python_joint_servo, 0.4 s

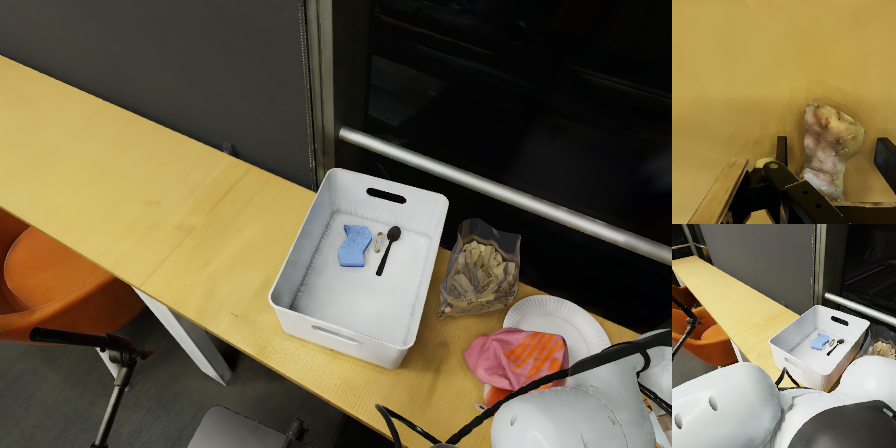R joints -15 81 -49 -53 59 123 -21, 629 -511 7, 11 -9 -99, 60 80 0, 67. Camera 231 -3 918, 53 24 -81, 41 -91 -1
arm.servo_j([-0.264, 1.414, -0.856, -0.917, 1.023, 2.155, -0.369])
arm.gripper.move(0.067)

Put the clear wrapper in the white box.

arm.servo_j([-0.252, 1.409, -0.857, -0.940, 1.023, 2.165, -0.383])
arm.gripper.move(0.026)
